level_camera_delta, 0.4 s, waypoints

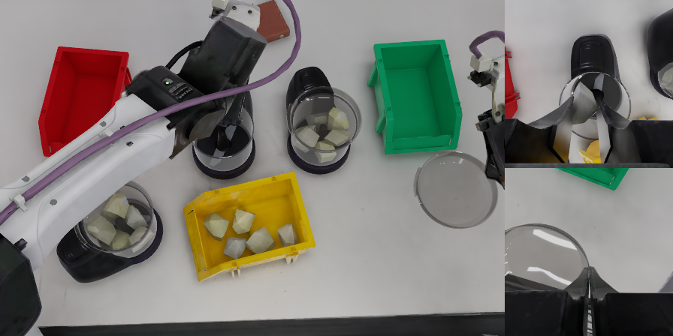R 322 701 269, -17 91 39, 91 -1 41, 3. L -51 718 386, 7 75 66, 97 10 -22, 25. Camera 868, 0 93 36, 100 0 0

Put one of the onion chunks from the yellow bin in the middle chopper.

R500500500500500500497 L501528499493500505496
